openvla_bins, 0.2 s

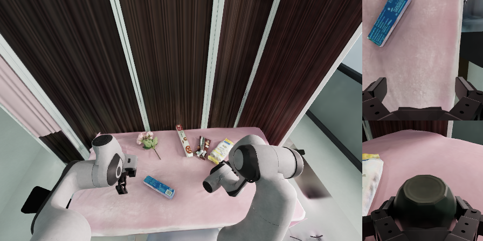R 365 316 1133, 67 -16 72, 68 52 -52, 70. L -267 309 802, 4 73 68, 8 67 -74, 85. Camera 1075, -2 -70 -71

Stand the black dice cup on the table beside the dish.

128 128 128 128 128 128 89 128 128 128 128 128 128 255
